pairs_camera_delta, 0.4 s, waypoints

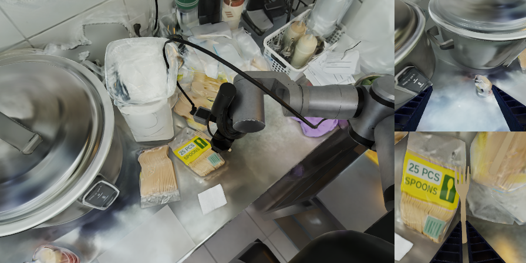R 73 38 799, -19 34 92, 48 -78 40, 9. L -423 325 420, -22 -51 83, 97 -23 11, 103. Camera 775, 0 -39 -92

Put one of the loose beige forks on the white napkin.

R: position x=+9 y=+57 z=-47 rotation rx=+0.8 ry=+1.2 rz=+2.3 grip=-5
